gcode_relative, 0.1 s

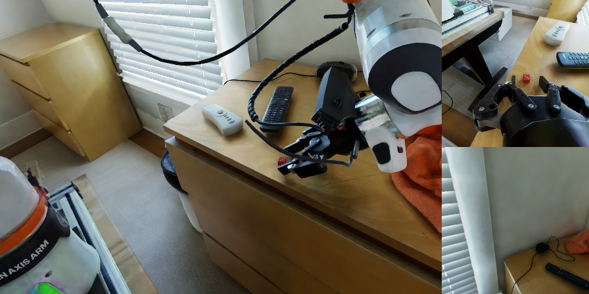R 452 -72 15, -41 68 -61, 86 51 -1, 59. Camera 121 -394 435, 39 68 -62, 78 -60 -17

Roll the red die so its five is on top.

G4 P0
